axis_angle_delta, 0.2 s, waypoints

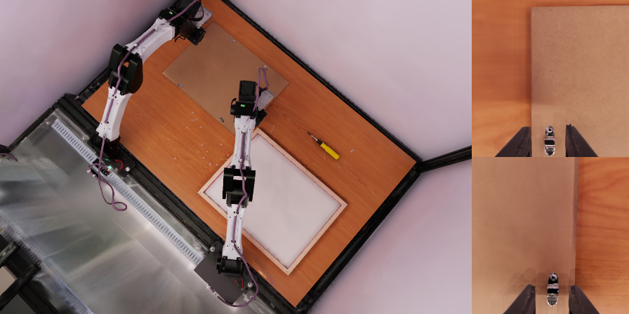R 481 7 24, 37 -1 -93, 0 -100 2, 19. L 566 383 40, 41 1 -91, 1 -100 -1, 20. Camera 110 -227 1357, 14 13 -98, 67 -74 0

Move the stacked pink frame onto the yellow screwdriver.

right position: 0.5 -0.2 8.3; rotation: 0.67 -0.74 -0.01 8.7; gripper: 2.0
left position: -0.6 -0.7 7.2; rotation: 0.24 -0.97 0.09 6.5; gripper: 2.0
